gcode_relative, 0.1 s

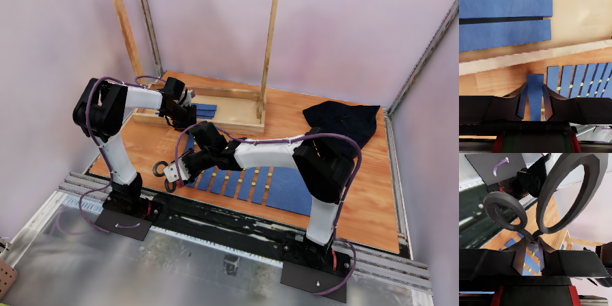R 103 172 132, -25 82 -51, 44 57 70, 26. L 353 223 44, 50 -26 -83, 0 -95 30, 36. Camera -325 -133 810, 61 18 -77, 28 -96 0

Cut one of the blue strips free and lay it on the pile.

T1 G91 G1 X0.0 Y0.0 Z0.0 A0.0 B0.0 C0.0 S0.0
T2 G91 G1 X0.0 Y0.0 Z0.0 A0.0 B0.0 C0.0 S19.5
